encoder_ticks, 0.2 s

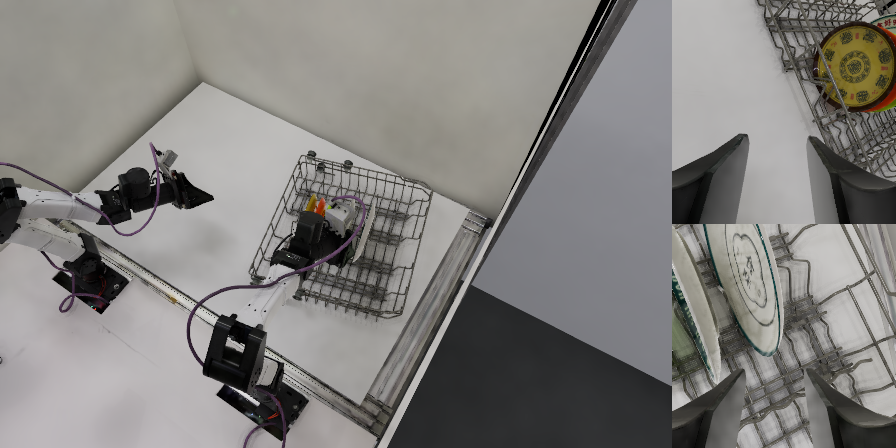R joints 10 75 51 -10 23 1, 379 -307 174, 82 -25 -52, -16 -97 20, 41. L joints -27 67 25 28 -2 -39, 320 123 161, 88 -41 -25, -19 -77 60, 41. Camera -151 -598 1257, 45 28 -85, 53 -85 0
2165,2904,2624,1938,2310,2056,41,1738,2807,2329,2362,2027,1601,41

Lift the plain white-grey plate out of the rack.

2175,2932,2684,1893,2336,2045,40,1727,2824,2366,2350,2035,1543,40
